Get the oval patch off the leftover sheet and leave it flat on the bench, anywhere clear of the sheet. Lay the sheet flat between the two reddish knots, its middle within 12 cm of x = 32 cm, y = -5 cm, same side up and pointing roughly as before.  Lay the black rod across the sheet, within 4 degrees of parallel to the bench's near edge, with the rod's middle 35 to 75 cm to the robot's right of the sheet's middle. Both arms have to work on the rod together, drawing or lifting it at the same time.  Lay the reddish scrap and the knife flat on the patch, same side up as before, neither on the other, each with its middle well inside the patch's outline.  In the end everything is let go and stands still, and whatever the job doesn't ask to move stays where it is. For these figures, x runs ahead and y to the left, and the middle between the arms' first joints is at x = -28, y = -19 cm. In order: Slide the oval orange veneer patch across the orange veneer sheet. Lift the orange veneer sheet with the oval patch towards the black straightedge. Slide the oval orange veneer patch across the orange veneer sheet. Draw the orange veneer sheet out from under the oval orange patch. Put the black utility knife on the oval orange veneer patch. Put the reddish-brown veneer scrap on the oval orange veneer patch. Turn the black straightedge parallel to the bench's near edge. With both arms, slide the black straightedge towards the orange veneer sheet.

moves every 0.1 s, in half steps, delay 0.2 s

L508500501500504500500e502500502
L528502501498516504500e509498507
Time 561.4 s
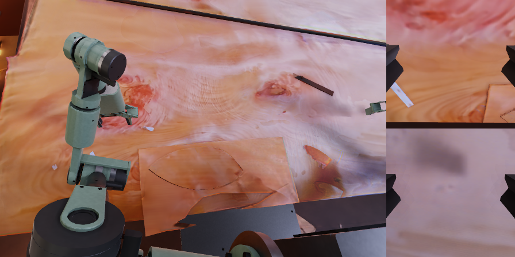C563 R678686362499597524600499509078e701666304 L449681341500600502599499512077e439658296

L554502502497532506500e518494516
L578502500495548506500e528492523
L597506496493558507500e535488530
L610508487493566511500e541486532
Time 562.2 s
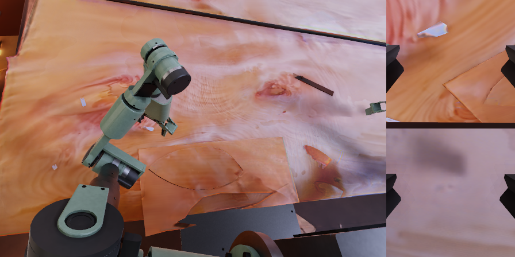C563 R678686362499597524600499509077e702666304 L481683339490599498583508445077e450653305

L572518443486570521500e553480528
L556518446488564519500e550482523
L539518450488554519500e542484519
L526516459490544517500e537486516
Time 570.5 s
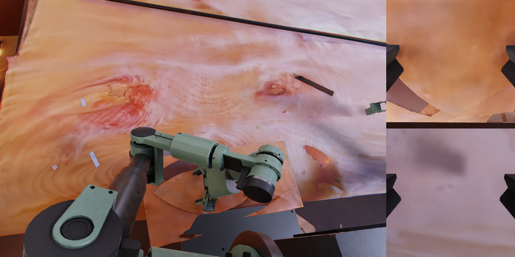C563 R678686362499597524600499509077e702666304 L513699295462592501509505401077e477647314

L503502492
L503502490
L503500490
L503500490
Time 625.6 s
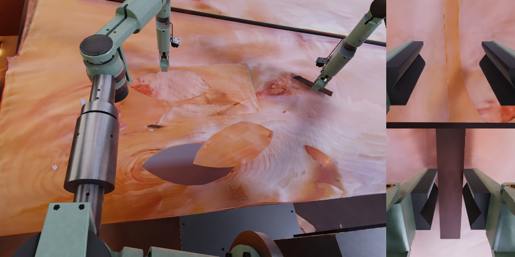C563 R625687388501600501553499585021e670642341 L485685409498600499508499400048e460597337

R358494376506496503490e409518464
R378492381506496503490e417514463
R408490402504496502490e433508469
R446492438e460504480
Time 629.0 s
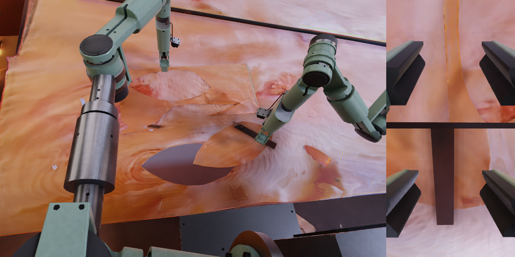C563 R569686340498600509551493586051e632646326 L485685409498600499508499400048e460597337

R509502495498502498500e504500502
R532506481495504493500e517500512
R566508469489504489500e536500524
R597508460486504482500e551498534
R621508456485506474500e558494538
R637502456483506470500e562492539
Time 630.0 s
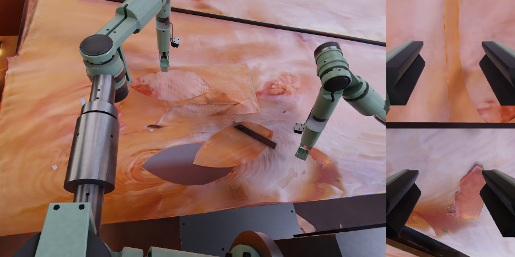C563 R608687324527596490556493582051e649645336 L485685409498600499508499400048e460597337

R524498497e512498505
R504500500
hold
hold
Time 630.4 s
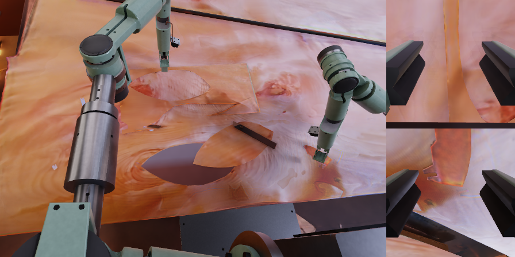C563 R619685322535593487556490582051e655644339 L485685409498600499508499400048e460597337

hold
R498516502502502500500e504504496
R497546506506504501500e515514494
R499550506506502501500e517514492
R500524502e507508495
R500504500
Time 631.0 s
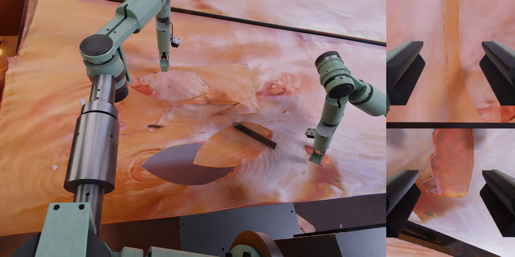C563 R619691323535593490557488581051e657645338 L485685409498600499508499400048e460597337

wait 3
R500502500
R500504500
R500506500
R500506502
R500504500
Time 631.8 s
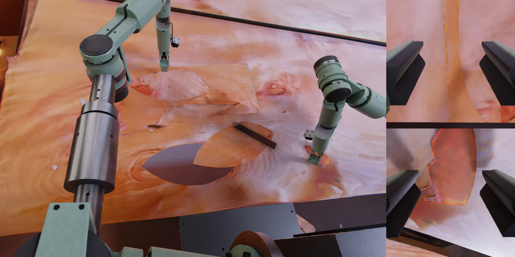C563 R619693323535593490557487581051e658646337 L485685409498600499508499400048e460597337

R500504500
R500506500
R500506500
hold
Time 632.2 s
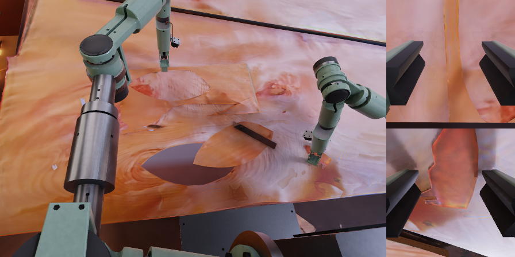C563 R619694323535593490557487581051e658647337 L485685409498600499508499400048e460597337

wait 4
R500502502505500507500
R500500502511498513500
R500500502518498522500
R500500502521498526500
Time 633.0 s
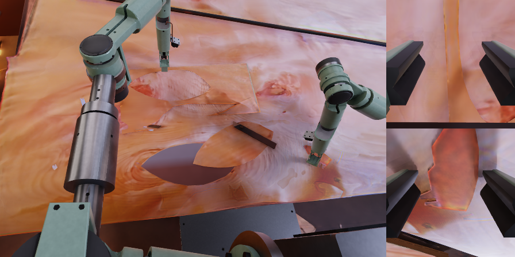C563 R619695323533594491557488581052e659647337 L485685409498600499508499400048e460597337

R500500502519496528500
R500500502519496528500
R502500502516498522500
R502500500512498517500
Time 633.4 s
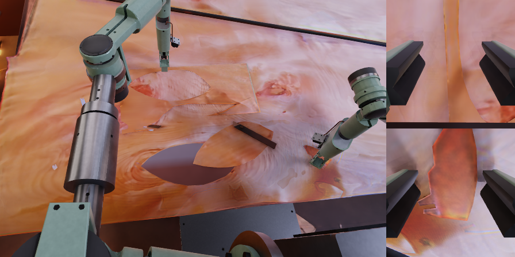C563 R618695323512599508557487581052e670650336 L485685409498600499508499400048e460597337

R500500500507498509500
hold
hold
hold
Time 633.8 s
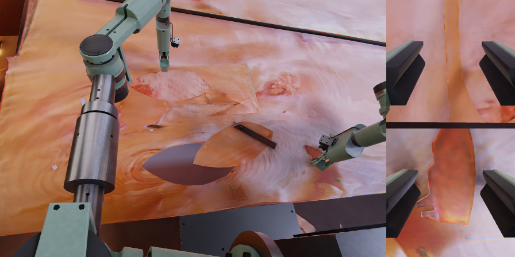C563 R619695323502599515557486581052e677652334 L485685409498600499508499400048e460597337

hold
R500502502
R500504502
R498504500500500502500
R498504500
R500506502
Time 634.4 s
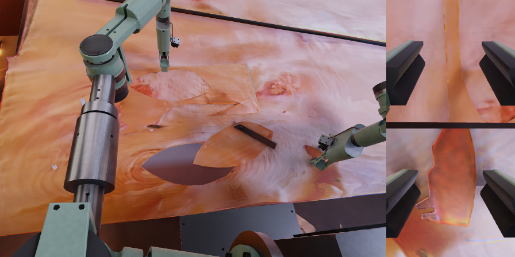C563 R618695324501599516558487581052e677652334 L485685409498600499508499400048e460597337

R498506502
Re503510488
Re501510490
hold
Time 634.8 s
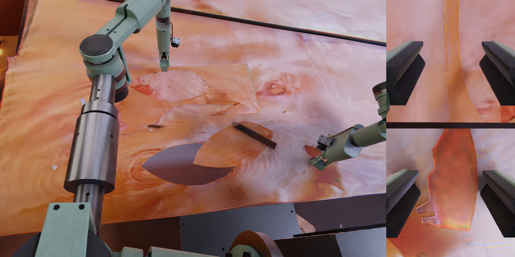C563 R618696324500599516557487581052e678652334 L485685409498600499508499400048e460597337

hold
hold
R502500500500500502484
R502500500500500502484
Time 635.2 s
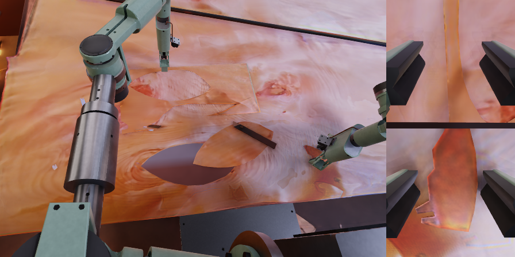C563 R618696324500599516557487581052e678653333 L485685409498600499508499400048e460597337

R500500500500500500489
R502500502
R500498500
hold
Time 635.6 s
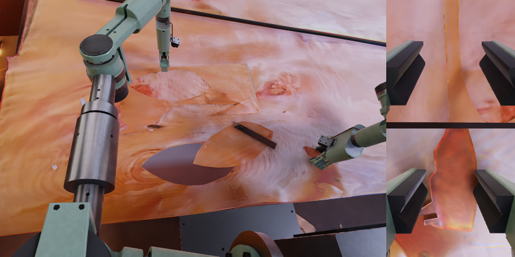C563 R617695323499599515557488582040e678653333 L485685409498600499508499400048e460597337

R502502502500502500506
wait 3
R500488502
R500476502
R500472500
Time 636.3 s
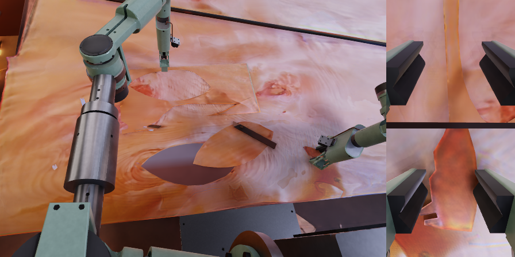C563 R618695323500599515557488581040e677653333 L485685409498600499508499400048e460597337

R500480500
R498480500
R500476500
R500474500
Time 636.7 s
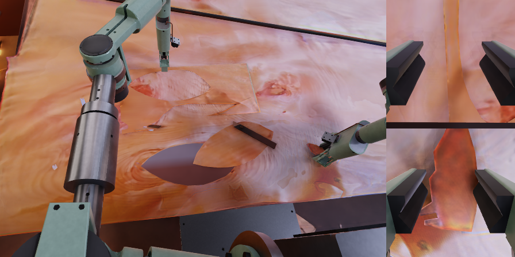C563 R618690324501599515558487580040e675651334 L485685409498600499508499400048e460597337

R500480500
R498492500
hold
hold
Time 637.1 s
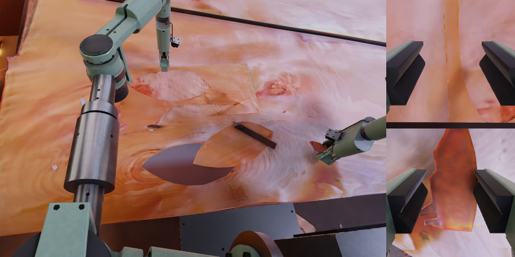C563 R618686324501599515558487580040e672650336 L485685409498600499508499400048e460597337

hold
R490500503e492500501
R463496508498498502500e476498499
R430494513497498506500e454496497
R400492518497498508500e434496495
R377490519495496508500e416492491
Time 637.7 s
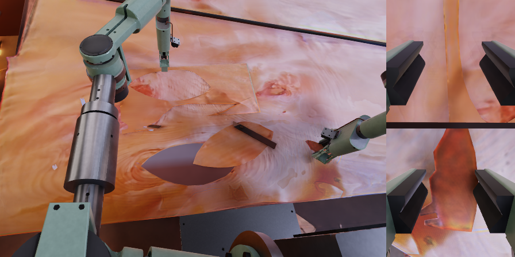C563 R613685325499599514558489581040e667649336 L485685409498600499508499400048e460597337

R363490520495494508500e405488486
R359492517497494506500e398484479
R362496514498492502500e394480473
R370500508500490500500e397476467
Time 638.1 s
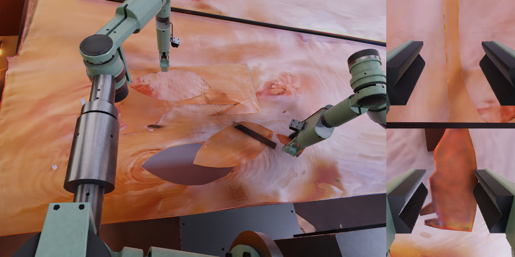C563 R586684330493599511555494583040e649647333 L485685409498600499508499400048e460597337

R383504504502490496500e403476462
R400510497505488494500e412474461
R416512493505488494500e426478462
R436512493503488492500e439480463
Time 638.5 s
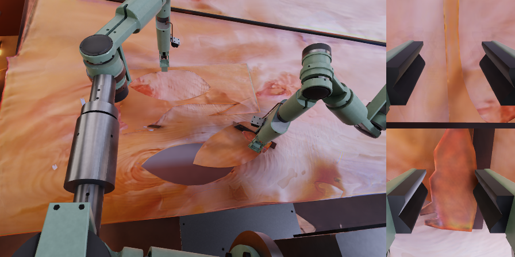C563 R559684332494599511549493587040e628643326 L485685409498600499508499400048e460597337

R456510493503492492500e455484471
R476506495502496496500e476490483
R490502497e492498495
hold
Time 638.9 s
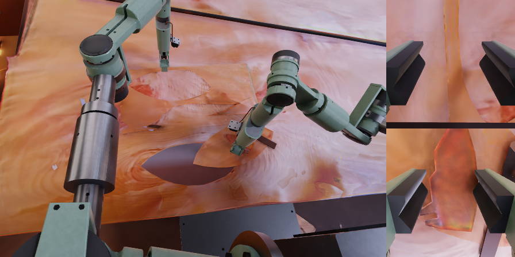C563 R547687331498599513542489590040e617639320 L485685409498600499508499400048e460597337

hold
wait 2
R500510500e504506498
R500530500e509514495
R502534500e509516493
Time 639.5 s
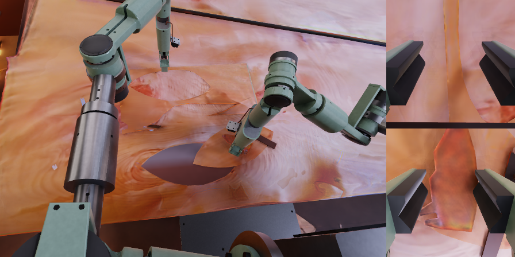C563 R546687331498599514541489590040e616639319 L485685409498600499508499400048e460597337

R502516500e504508496
hold
hold
hold
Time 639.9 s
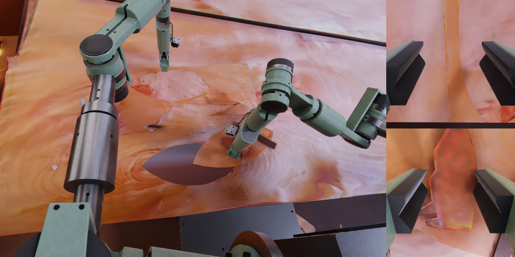C563 R546692330498599513541489590040e617641318 L485685409498600499508499400048e460597337

hold
R500500500500500500514
R500500500500500500511
R500500500500500500508
hold
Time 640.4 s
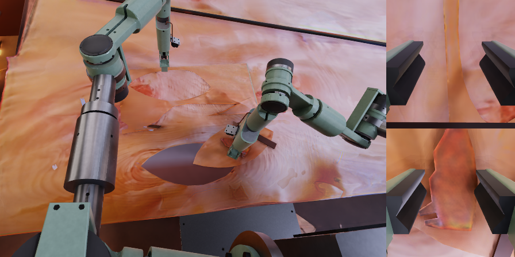C563 R546692330498599513541489590046e617641318 L485685409498600499508499400048e460597337

hold
hold
R500488500
R500476500
R500478500
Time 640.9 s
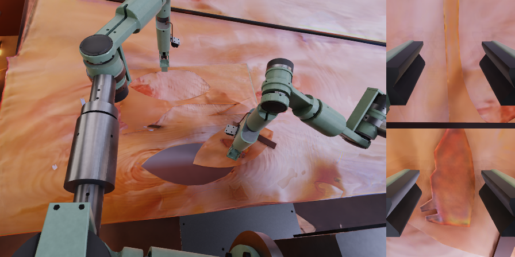C563 R546691330498599513541489590050e617641318 L485685409498600499508499400048e460597337

R500478500
R500474500
R500478500
R500490500
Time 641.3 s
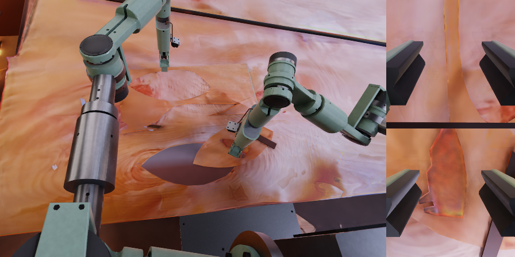C563 R547687331499599514541488590050e616639319 L485685409498600499508499400048e460597337

hold
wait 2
R497502514500504502500e504500504
R492502555499512510500e516500516
R490502610496524520500e533500532
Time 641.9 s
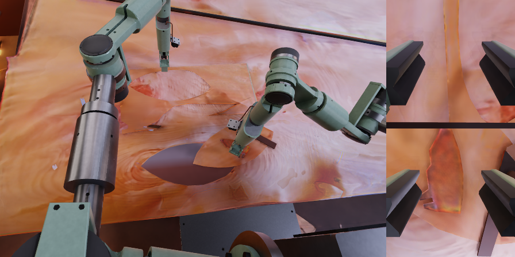C563 R546685331498599514542488590050e616637321 L485685409498600499508499400048e460597337

R501504667495538526500e550498545
R521502717499546530500e563496555
R555498757502552534500e576494560
R599494784506558535500e588492562
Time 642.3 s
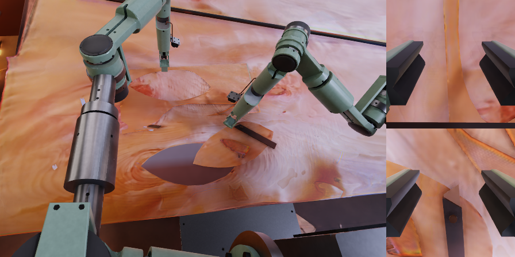C563 R545685359484598513561499579050e623637327 L485685409498600499508499400048e460597337

R646492795511562533500e596488560
R687488787515562532500e603486555
R718486762517558526500e604484547
R734484726520554520500e599482539
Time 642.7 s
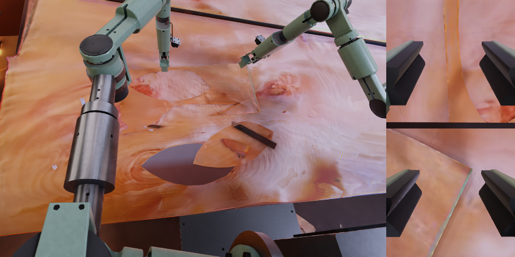C563 R569683420468590530587515546050e642634340 L485685409498600499508499400048e460597337

R728482683518548518500e591484530
R703484636515540514500e576482522
R657486593511530507500e557486514
R593492550508516503500e533492508
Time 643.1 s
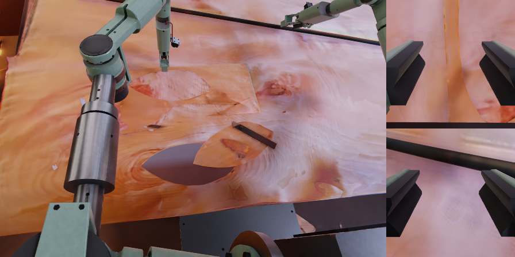C563 R617679466471579554596526513050e661631348 L485685409498600499508499400048e460597337

R535498516504506502500e514500501
R508500503
hold
hold
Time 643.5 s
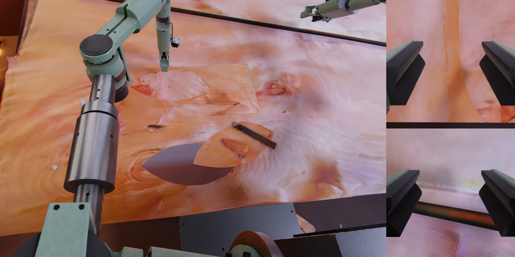C563 R635678475476576560596528504050e669629349 L485685409498600499508499400048e460597337

hold
R500522502e498502500
R498560504e498508496
R498568500e499510494
R500536498e498504498
R500506500
